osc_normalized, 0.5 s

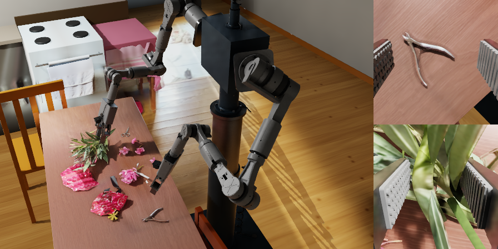R 539 -299 70, 37 8 -93, 21 -98 0, 40. L 400 217 158, 27 -26 -92, -70 -72 0, 65. Base. Camera 712 1366 1261, -29 -77 -56, -94 35 0

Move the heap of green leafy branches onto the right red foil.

[0.020, 0.096, -0.015, 0.000, 0.000, 0.000, 0.12, 0.000, 0.000, 0.000, 0.000, 0.000, 0.000, -0.65, 0.000, 0.000, 0.000]
